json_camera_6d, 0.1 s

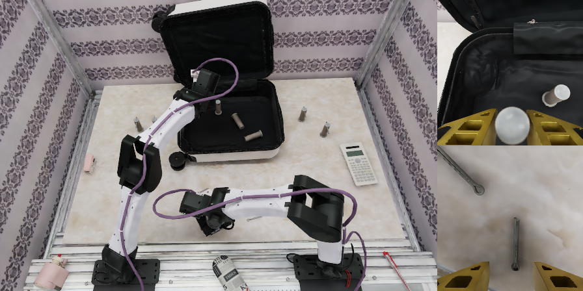R -15 250 962, -7 39 92, 88 -41 24, 31. L -64 -168 1089, -5 -22 97, 100 -4 4, 20. Camera 977, -4 -54 -84
{"right": {"position": [-0.015, 0.250, 0.962], "rotation": [-0.469, -0.824, 0.319, 0.880, -0.408, 0.241], "gripper": 0.031}, "left": {"position": [-0.064, -0.168, 1.089], "rotation": [-0.030, -0.975, -0.221, 0.998, -0.041, 0.045], "gripper": 0.020}}

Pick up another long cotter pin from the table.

{"right": {"position": [-0.011, 0.258, 0.981], "rotation": [-0.468, -0.818, 0.335, 0.883, -0.419, 0.213], "gripper": 0.030}, "left": {"position": [-0.061, -0.192, 1.020], "rotation": [-0.028, -0.945, -0.325, 0.999, -0.016, -0.037], "gripper": 0.000}}
